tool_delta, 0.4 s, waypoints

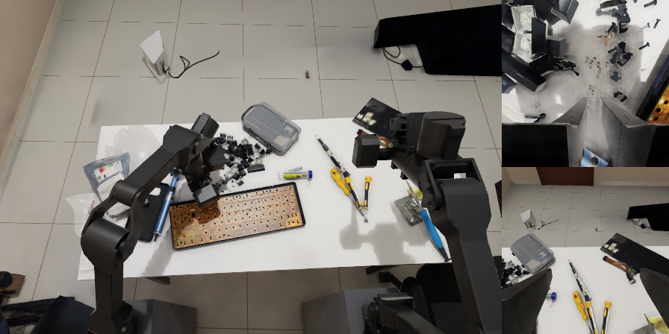R 292 617 351, -5 62 78, 100 1 5, 86. L -143 873 348, -1 100 1, 47 1 -89, 12. Camera 900, 0 91 41, 100 -1 0

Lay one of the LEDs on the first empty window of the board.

R500500500500500500500 L498499516500500500501
